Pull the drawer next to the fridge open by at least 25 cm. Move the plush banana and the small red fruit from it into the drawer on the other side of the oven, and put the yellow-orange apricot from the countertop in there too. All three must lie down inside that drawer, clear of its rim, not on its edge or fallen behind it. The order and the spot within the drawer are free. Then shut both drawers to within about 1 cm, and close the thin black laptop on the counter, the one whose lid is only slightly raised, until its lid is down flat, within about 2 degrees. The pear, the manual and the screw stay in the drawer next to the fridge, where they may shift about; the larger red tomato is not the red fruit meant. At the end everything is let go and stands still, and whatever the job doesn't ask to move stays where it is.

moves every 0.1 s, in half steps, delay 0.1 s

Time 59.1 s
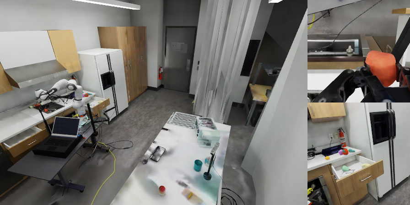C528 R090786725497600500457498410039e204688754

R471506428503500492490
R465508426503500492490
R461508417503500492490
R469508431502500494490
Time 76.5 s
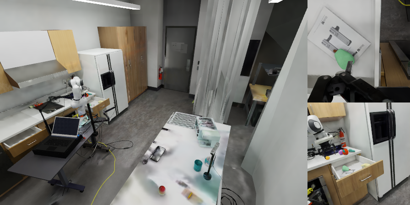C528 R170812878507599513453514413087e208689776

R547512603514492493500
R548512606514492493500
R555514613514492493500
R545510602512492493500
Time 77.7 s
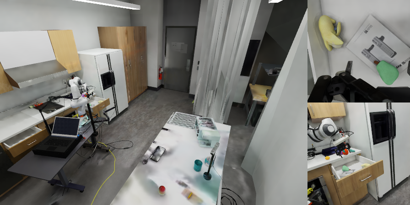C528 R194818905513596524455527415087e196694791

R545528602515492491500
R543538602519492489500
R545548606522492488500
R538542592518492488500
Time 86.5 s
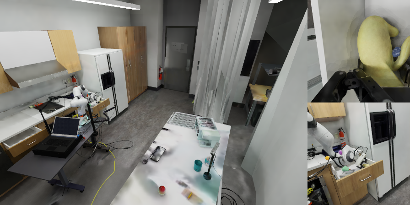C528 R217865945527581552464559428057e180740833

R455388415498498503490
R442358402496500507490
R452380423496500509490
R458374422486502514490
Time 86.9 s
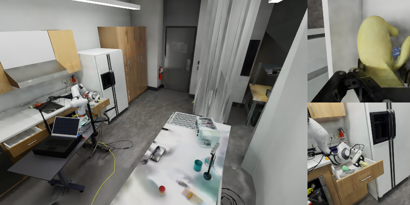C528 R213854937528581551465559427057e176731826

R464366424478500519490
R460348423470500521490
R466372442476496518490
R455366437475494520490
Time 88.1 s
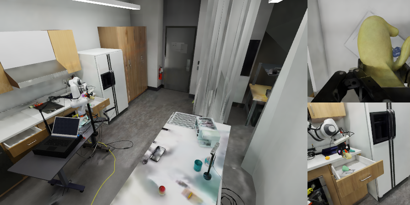C528 R189819905512597519454522414057e193695793

R443460434499500504490
R450460445
R448458444500498507490
R446458440500500507490
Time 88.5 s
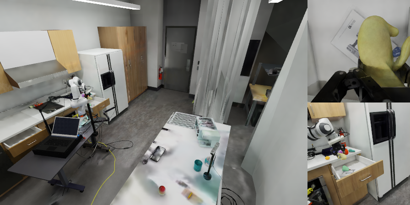C528 R182817896511598515453519414057e197692787

R440456434498500506490
R449458447
R447458446501498506490
R446458443501500506490
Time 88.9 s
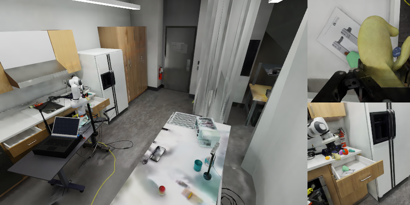C528 R173815886509599512452515413057e200690782

R443458438500500507490
R452460449
R450458448501500506490
R450458445
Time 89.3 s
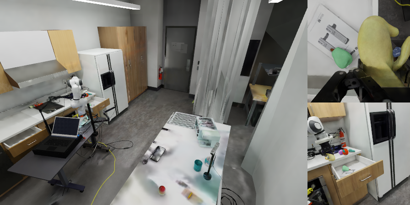C528 R165812877507599508452510413057e204689778

R443458438501500506490
R451460451
R452460449502500504490
R451460446501502506490
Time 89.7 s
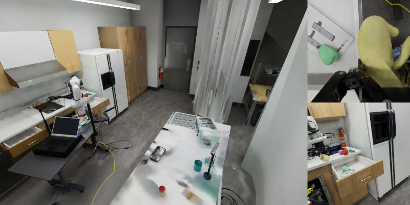C528 R157810868506600505452507413057e207689774

R445458438
R452460449503502507490
R450460445503502507490
R448460441500502507490
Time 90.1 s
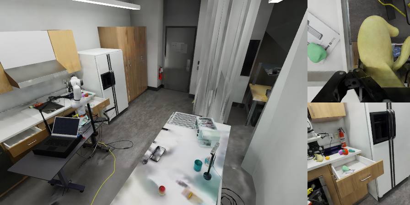C528 R150808859505600503452505413057e209688771

R443458434500502507490
R451462446503502507490
R453460445503504507490
R450460441503504507490
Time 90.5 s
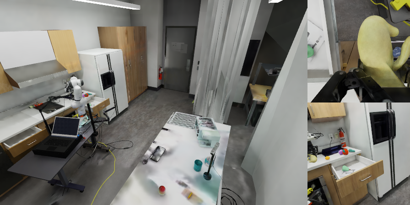C528 R142805849504600501451503413057e212688768

R446458433503504507490
R454462446503504507490
R454462443503504507490
R455462441503504507490
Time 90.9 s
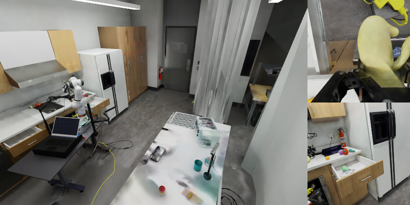C528 R135803839503600499450501413057e214688766

R450460434503504507490
R457462445504504505490
R458460441504504505490
R457460438504504505490
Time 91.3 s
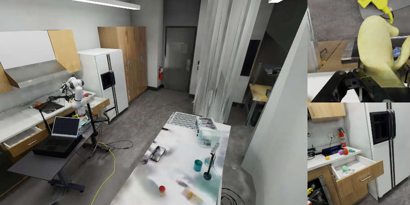C528 R128800829503600498450500414057e215688764

R453458430504504505490
R461462443506504506490
R462462441506506506490
R461462439506506506490
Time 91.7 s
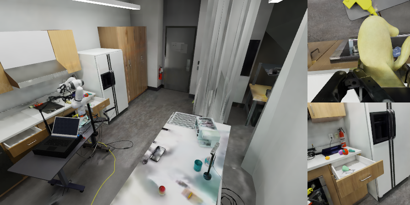C528 R122798818502600498449499414057e216688762

R458460429504506505490
R464464442505504503490
R463464440505504503490
R463462437507506504490
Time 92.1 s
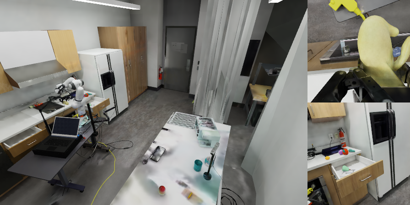C528 R117796807502600498448499415057e217688760

R458460429506506506490
R462462441506506506490
R463462440504504505490
R463462437505506503490
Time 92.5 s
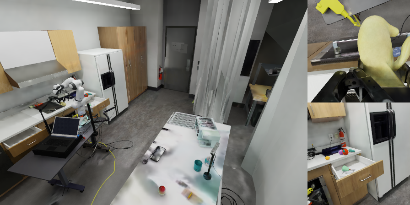C528 R113794796502600498446499416057e218688759

R459460428505506503490
R463462440505506503490
R463462437504504505490
R462464434504504505490
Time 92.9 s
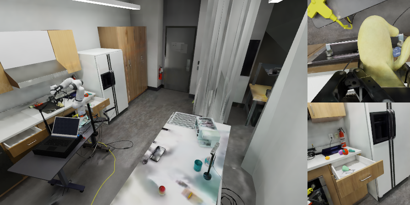C528 R109792784502600498445500416057e218688758

R460464426504506505490
R464466438504506505490
R464468435505506503490
R464470431503506502490
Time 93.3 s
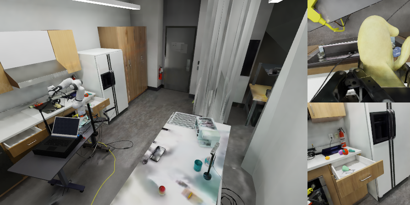C528 R105790773502600498444500417057e218688757

R461470421503506502490
R462474434
R459476432
R459478428
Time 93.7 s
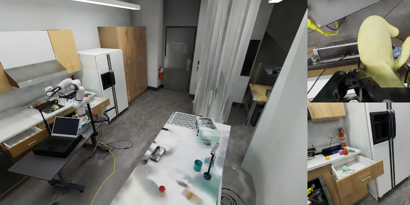C528 R103789761502600499443500418056e217688756

R456478418502504504490
R460478430
R456478428502506504490
R453480426501506503490
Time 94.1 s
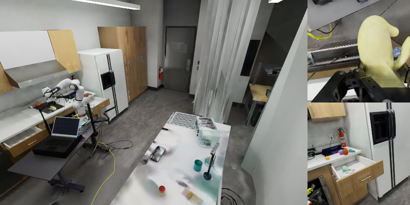C528 R100788750502600499442501418056e214688756

R450480416501506503490
R453482430
R449484428
R447484424
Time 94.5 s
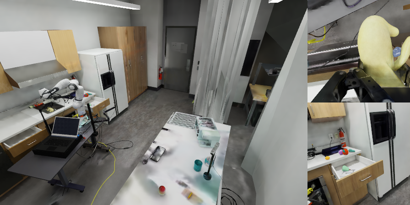C528 R097788738502600499441501419056e210688755

R441484415499504504490
R446484429
R442486428499504504490
R437486425501504506490
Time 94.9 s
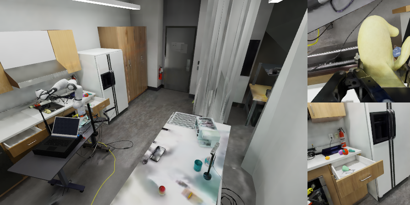C528 R093788727502600499440500420056e204688755

R430486418501504506490
R435488431503504507490
R431490430503504507490
R426490430503504507490
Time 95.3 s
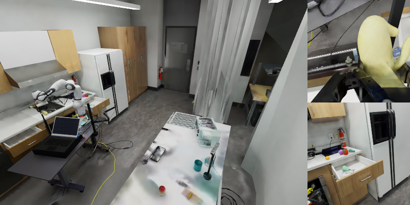C528 R089788716502600498439500421056e197689754

R420490421503504507490
R427490433501502506490
R426492430501502506490
R422492429500502507490
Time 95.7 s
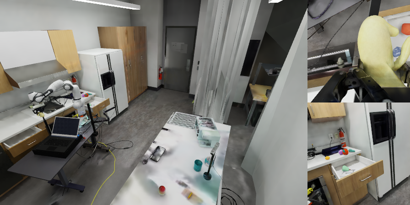C528 R083789705502600498438500421056e187690753

R418490422500504507490
R427490433501504506490
R425490432501502506490
R422492429501502506490
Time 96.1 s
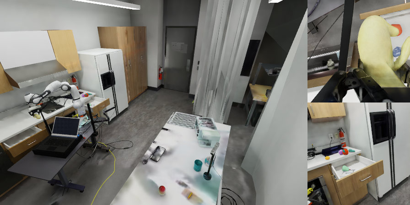C528 R076791695501600497438499422056e178694752

R416490423500504507490
R424490433499504504490
R423490432499504504490
R418490432499504504490
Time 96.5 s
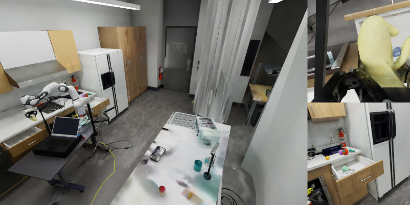C528 R069792684501600497438498422056e168698749

R413490426500504507490
R422490437500504507490
R420496435500504507490
R417500433500504507490
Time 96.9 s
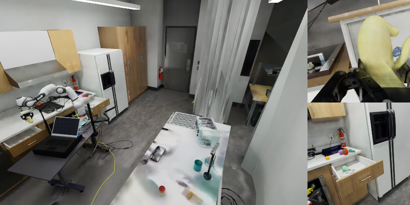C528 R063794674500600496438497422056e159705745

R411502427500504507490
R420500440500504507490
R420514443498504506490
R421526445498506506490
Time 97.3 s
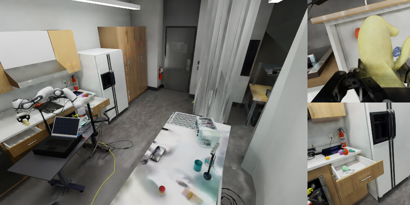C528 R056797664500600496438497422056e151714739

R419536444499506509490
R429528455499506509490
R436540463499506509490
R440548470499506509490
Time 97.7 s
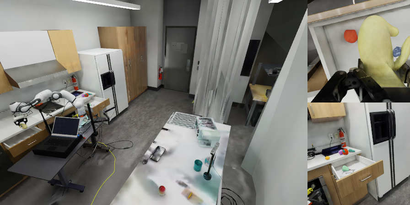C528 R051806657500600495437496422056e145724734

R441556473499506509490
R445544478498506511490
R447550479497506512490
R449554483496506514490
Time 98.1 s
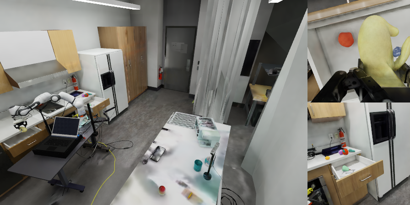C528 R049817653501600496437498423056e142732730

R451562487496506514490
R453550491497504512490
R457554493497504512490
R456556490498504513490
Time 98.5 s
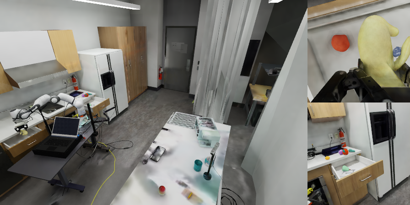C528 R047829652501600495436497423056e139738728

R456564490497504515490
R456550490498504513490
R456554490497504512490
R453558491497504512490
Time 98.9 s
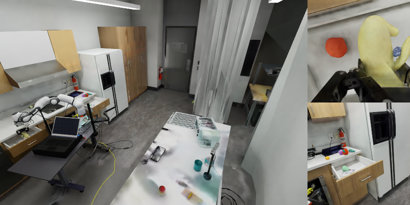C528 R047841651501600495436496423056e138743727

R452562490497504512490
R452550490498504513490
R452542490498504513490
R450532489497504515490
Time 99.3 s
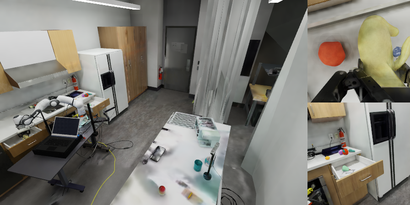C528 R047853650501600495435497424056e136750725

R450524489497504515490
R451516491497502512490
R452510492497502512490
R454502494497502512490
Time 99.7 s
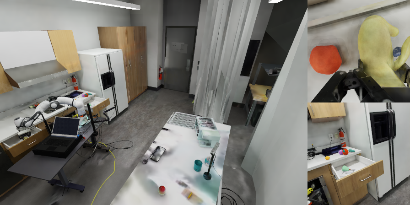C528 R046860650500600495435496424056e136756724

R454498494498502513490
R454496494498502513490
R454496494498502513490
R456498495498502513490
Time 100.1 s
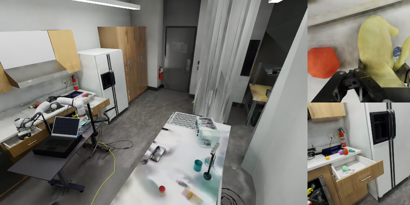C528 R046863649500600494435496424056e136759723

R457498496498502513490
R456492497497502512490
R456488497497502512490
R458488499497502512490
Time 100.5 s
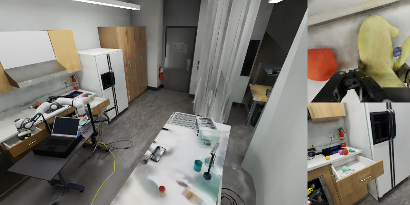C528 R046865649500600495435496424056e136760723

R459488497497502512490
R461488498497500512490
R461488498497500512490
R467490500499502509490
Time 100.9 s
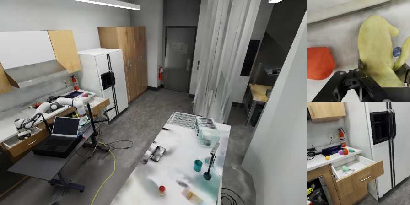C528 R044864649498600494435494424056e136761723

R476492501500502507490
R486494500
R494496498
hold
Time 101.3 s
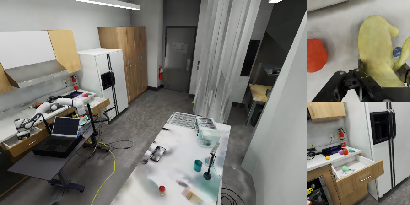C528 R040863649495600493435491424056e135762722

R504498498
R504498498
hold
hold
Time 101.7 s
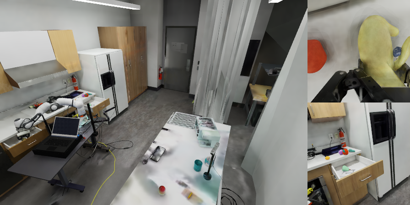C528 R040863648494600493435491425056e136762722

hold
R501498503
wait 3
R502498501499500497532
R502498501499500497532
R503498502499500497532
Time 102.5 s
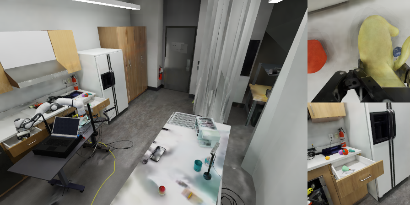C528 R040863648494600494435491425059e136762722

R503500502499498497525
R505500503499498497516
R505500503499498497508
R503500502
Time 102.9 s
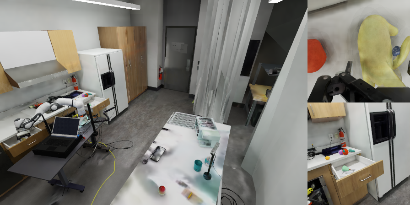C528 R040863648494600494435491425087e136762722

hold
hold
hold
hold
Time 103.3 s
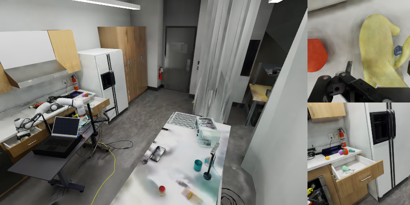C528 R040863649494600494434492425087e136762722

R502498497
R502498497
hold
hold
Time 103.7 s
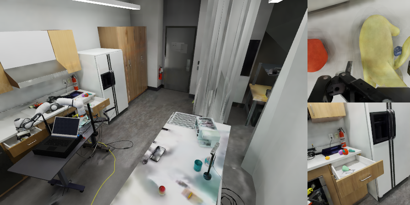C528 R040863649495600493435492424087e136762722

R503452502
R506404506
R511360512
R518334519
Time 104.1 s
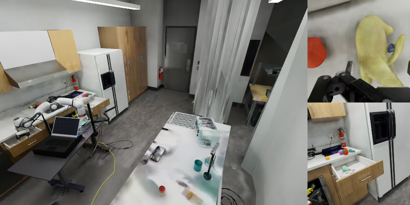C528 R039857648494600492435490425087e136759723

R528328530
R533334536507500497500
R538344544508498496500
R539352550508498496500
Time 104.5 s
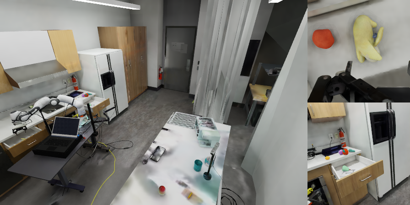C528 R040830649495600492435490425087e138743726

R545362563507498497500
R550370576507498497500
R564390600507498497500
R576404617508498496500
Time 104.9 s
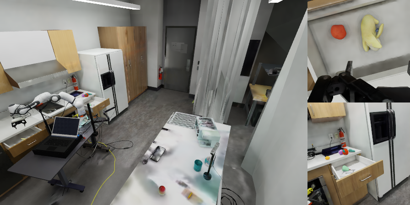C528 R043808655496600493436492423087e143729731

R580434622509498497500
R581458621508500498500
R579474612508500498500
R564488588
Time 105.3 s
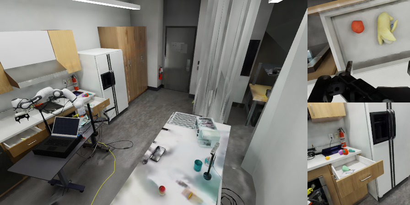C528 R051796670499600495437496422087e151714740

R558492583
R553492583
R555490591
R546492579
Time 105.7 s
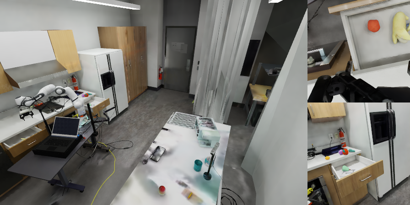C528 R059793681501600497438499422087e159705745

R546490583501500506500
R546490586
R549488592
R541490580501502506500
